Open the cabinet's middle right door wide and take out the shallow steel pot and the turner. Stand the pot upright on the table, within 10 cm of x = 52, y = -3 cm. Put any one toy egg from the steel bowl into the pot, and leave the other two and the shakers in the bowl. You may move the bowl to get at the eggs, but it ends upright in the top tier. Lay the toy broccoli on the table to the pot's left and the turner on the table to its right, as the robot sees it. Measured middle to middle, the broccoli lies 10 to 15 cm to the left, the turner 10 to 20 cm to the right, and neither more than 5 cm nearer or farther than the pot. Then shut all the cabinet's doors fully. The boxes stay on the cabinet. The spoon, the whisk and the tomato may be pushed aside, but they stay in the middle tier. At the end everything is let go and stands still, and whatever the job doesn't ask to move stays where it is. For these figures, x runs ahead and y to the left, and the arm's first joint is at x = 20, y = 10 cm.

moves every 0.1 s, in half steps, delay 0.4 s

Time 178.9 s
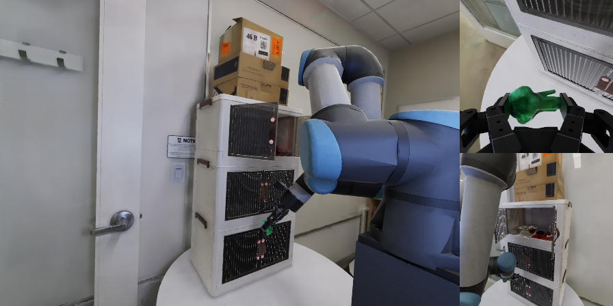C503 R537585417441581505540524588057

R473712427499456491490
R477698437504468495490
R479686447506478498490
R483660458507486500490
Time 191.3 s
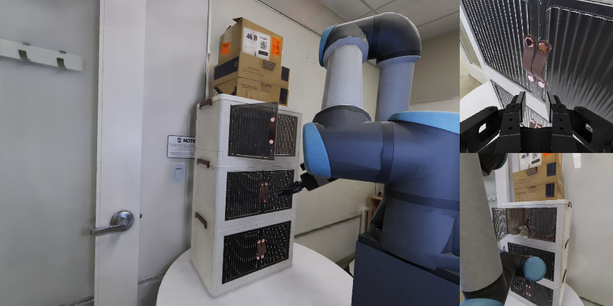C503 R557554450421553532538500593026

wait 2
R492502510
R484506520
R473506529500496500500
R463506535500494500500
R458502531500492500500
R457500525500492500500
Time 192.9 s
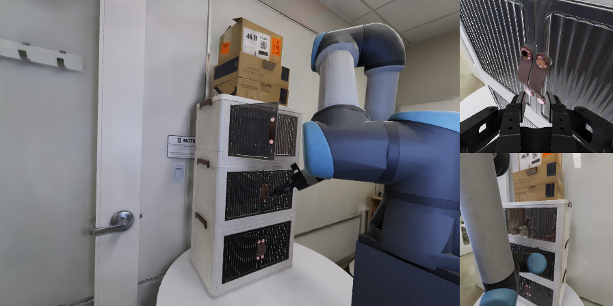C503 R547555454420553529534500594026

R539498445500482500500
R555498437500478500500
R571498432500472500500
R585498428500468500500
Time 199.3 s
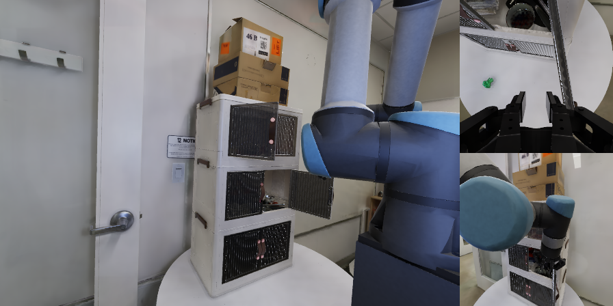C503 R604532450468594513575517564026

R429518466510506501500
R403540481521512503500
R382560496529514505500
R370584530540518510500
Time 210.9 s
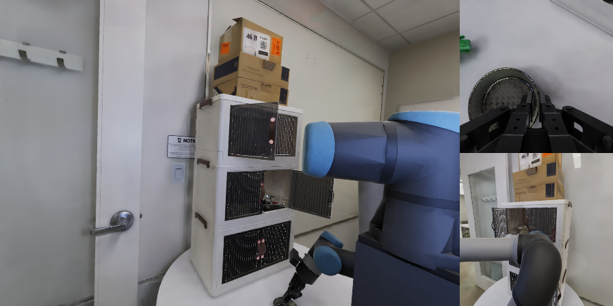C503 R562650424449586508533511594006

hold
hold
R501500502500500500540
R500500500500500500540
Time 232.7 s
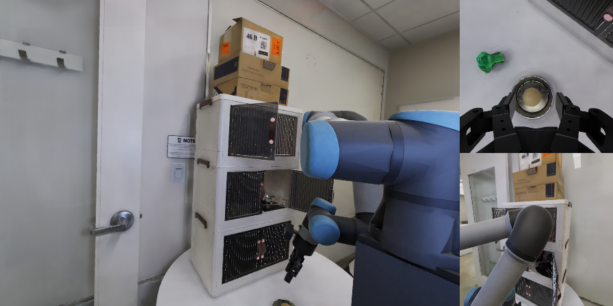C503 R560614417466594510537504593049

R425350471507548489500
R376394450511560488500
R340428433517570489500
R316444425526576493500
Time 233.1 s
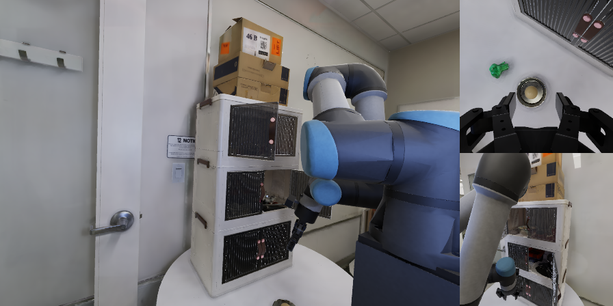C503 R561587418470595512548503588049

R303450420534578498500
R313422428545578507500
R324392438556578517500
R349346458564574526500
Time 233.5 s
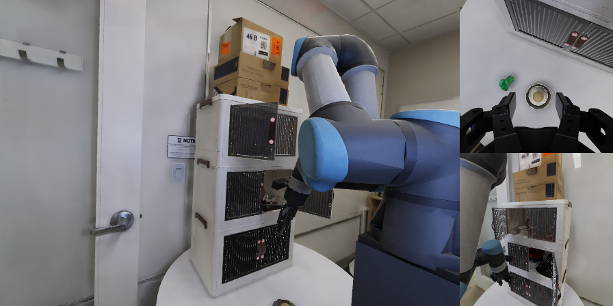C503 R546575412480595523568496573049

R373310478572572532500
R401282496576566538500
R423268508576562538500
R443262519573556534500
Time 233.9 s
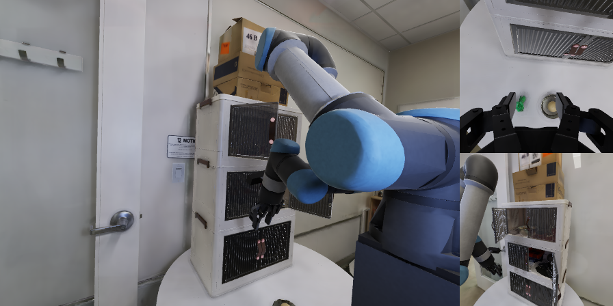C503 R526566405490589544587486548049

R458260524573554530500
R470272528567550524500
R480284529561546518500
R485310521553542514500
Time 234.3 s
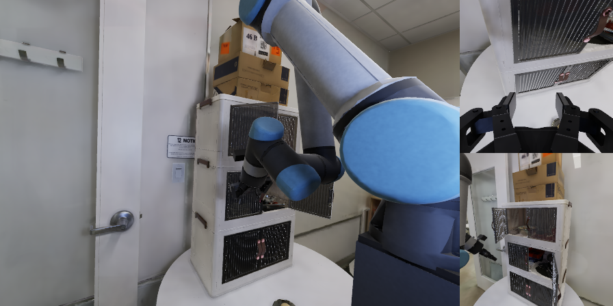C503 R515541405496570571598488518049

R487332513544536510500
R494368520535530506500
R503396531527524505500
R534436547515512502500
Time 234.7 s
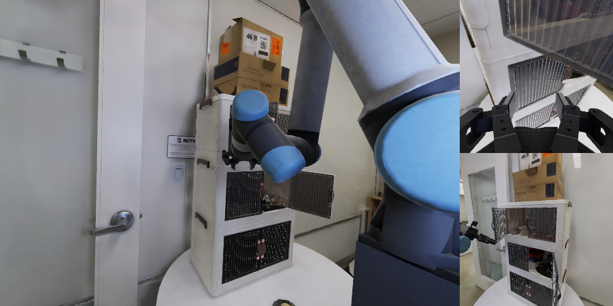C503 R512514409507548587600495495049

R562468560508502502500
R582488581503492501500
R593496600501486502500
R586498614500480500500
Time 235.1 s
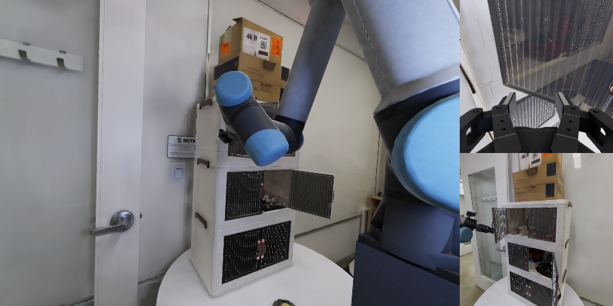C503 R512499412517536592598499482049

R576498625500478500500
R555500617502478499500
R538500606502480499500
R524502587502484499500
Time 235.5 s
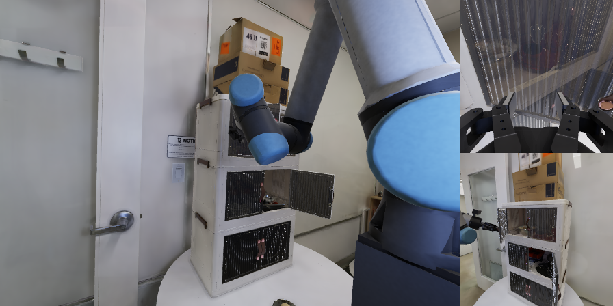C503 R521497422514535593599500485049

R513502572500486500500
R504502559500490500500
R500502549500492500500
R499502536
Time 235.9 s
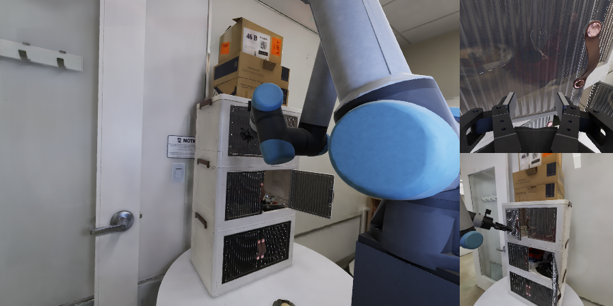C503 R528497435505535594600500494049

R499504524
R498504515
R498504508
R497504507
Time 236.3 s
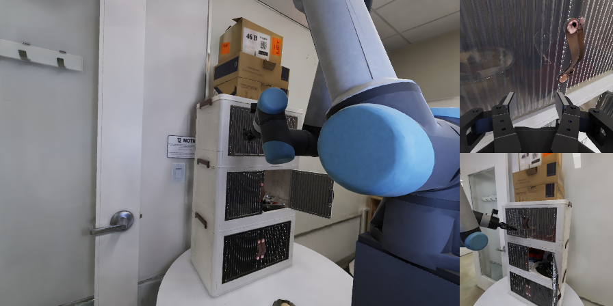C503 R529497442502535594600500498049

R498504504
R498504504
hold
hold
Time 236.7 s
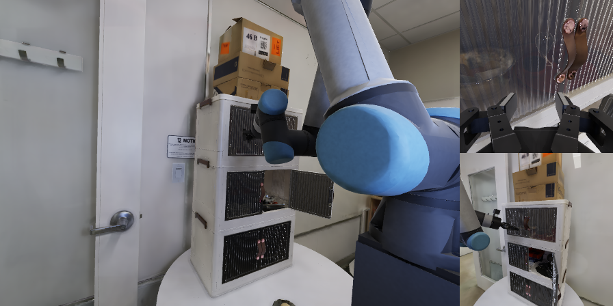C503 R528497443501535594600500499049

hold
hold
hold
hold
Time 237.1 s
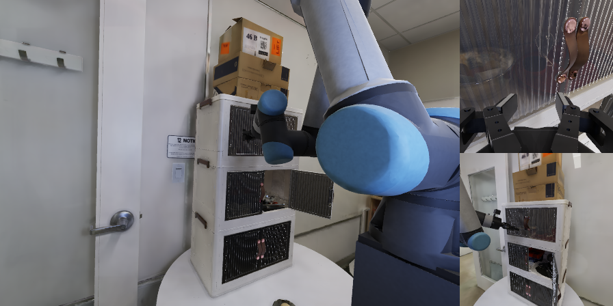C503 R528497444501535594600500499049

R507498484500500500468
R511498472501500502468
R523506457500498500468
R531514448499496498490
R549542450494490490482
R564568455489484483500
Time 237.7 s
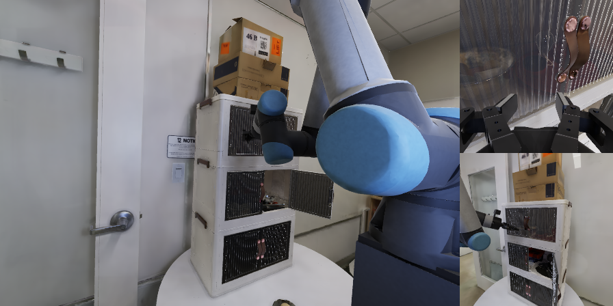C503 R528498443501535594600500499049

R575606488482474471500
R583636519474464462500
R585656553474456455500
R587668575474450450500
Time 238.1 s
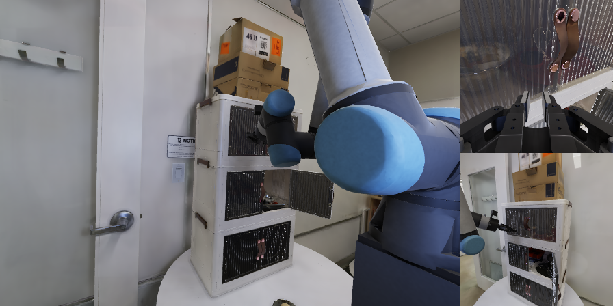C503 R533501438499536593600498502017

R585674590481444451500
R583676599485440450500
R573676608494434452500
R564678613500430455500
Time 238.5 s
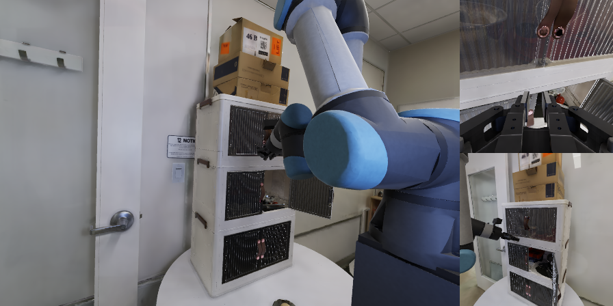C503 R542518441492547588597483518017

R544678619508426457500
R530680623513422461500
R512672627518422465500
R500662632518422468500
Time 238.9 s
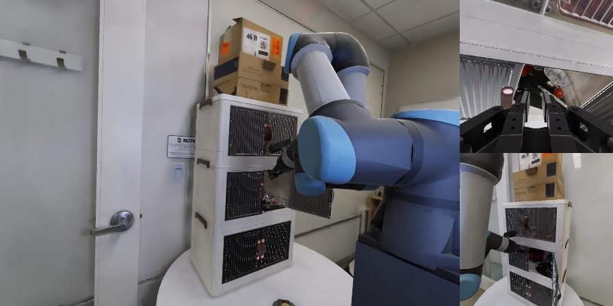C503 R552539454481554582584465543017

R491634633513432473500
R486610632508440476500
R486574624502452480500
R485544616497462483500
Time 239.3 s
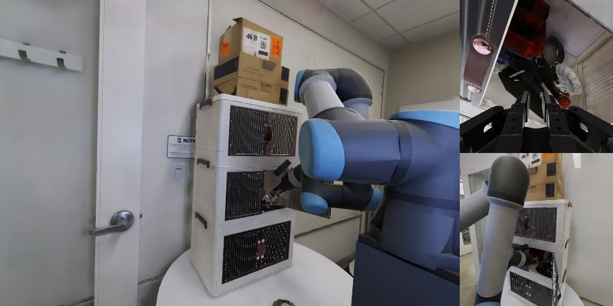C503 R555560469464555576559451564017

R488522593494472487500
R489508573494480490500
R491500550497488492500
R494496532498492494500
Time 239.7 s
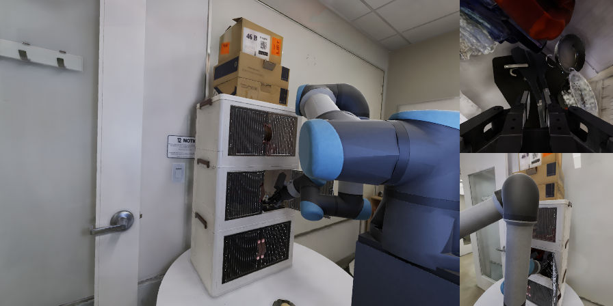C503 R553572484453557567538444574017

R496494519
R497492511
R499492506
R498492504
